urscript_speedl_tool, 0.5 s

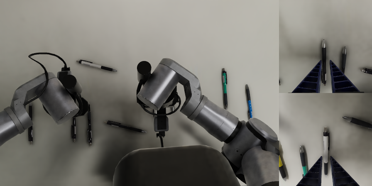R 51 1119 203, 1 100 -7, -100 0 -7, 21. L -211 1116 173, 0 100 6, 100 0 8, 21. Camera 1138, 0 98 21, 100 0 0

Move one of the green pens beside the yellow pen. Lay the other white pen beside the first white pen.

speedl(in_tool([-0.002, -0.006, -0.024, 0.00, -0.02, 0.00]), a=5) # right
rq_move(185) # right
speedl(in_tool([0.036, 0.016, -0.027, 0.04, -0.01, 1.37]), a=5) # left
rq_move(185) # left
